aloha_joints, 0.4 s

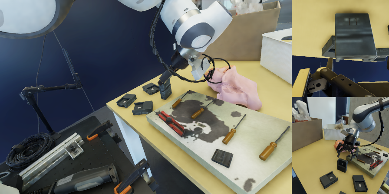R joints -30 65 42 -75 3 111 -115, 660 137 96, -26 65 -71, -93 -36 1, 87. Camera 294 -361 377, 39 78 -49, 81 -55 -22
[-0.528, 1.136, 0.730, -1.312, 0.052, 1.938, -2.000, 1.00]

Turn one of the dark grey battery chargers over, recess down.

[-0.502, 1.197, 0.712, -1.263, 0.050, 1.964, -2.022, 1.00]
